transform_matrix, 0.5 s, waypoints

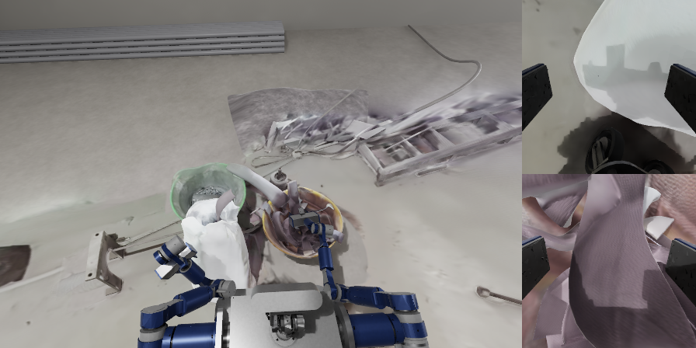R 659 -186 240, 70 10 -70, 14 -99 0, 86. L 327 393 412, 28 -1 -96, 63 -75 20, 86. Camera -89 51 1510, 65 -2 -76, -5 -100 -2
right matrix: 0.697 0.136 0.705 0.659 0.096 -0.991 0.096 -0.186 0.711 0.000 -0.703 0.240; gripper: 0.086
left matrix: 0.722 0.631 0.285 0.327 0.661 -0.750 -0.013 0.393 0.205 0.197 -0.959 0.412; gripper: 0.086

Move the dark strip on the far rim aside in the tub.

right matrix: 0.696 0.127 0.707 0.710 0.094 -0.992 0.086 -0.183 0.712 0.007 -0.702 0.199
left matrix: 0.722 0.631 0.285 0.327 0.661 -0.750 -0.012 0.394 0.206 0.197 -0.959 0.412
